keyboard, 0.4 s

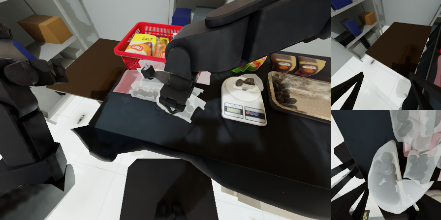R 36 277 187, -1 100 -1, 43 2 90, 64. L -395 233 282, -38 54 75, 93 18 33, 99. Base. Camera 380, 0 86 51, 100 0 0

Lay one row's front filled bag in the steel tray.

R> d58 r6 w4 e8 x41
